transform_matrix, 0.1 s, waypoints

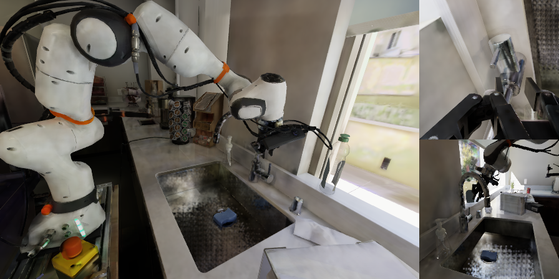R 704 -142 204, 38 25 -89, -91 27 -31, 32. Camera 179 -613 490, 43 84 -33, 89 -44 5
matrix: -0.164 -0.909 0.383 0.704 -0.928 0.274 0.253 -0.142 -0.335 -0.314 -0.888 0.204; gripper: 0.032

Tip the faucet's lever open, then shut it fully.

matrix: 0.043 -0.921 0.388 0.743 -0.926 0.109 0.360 -0.145 -0.374 -0.375 -0.848 0.181
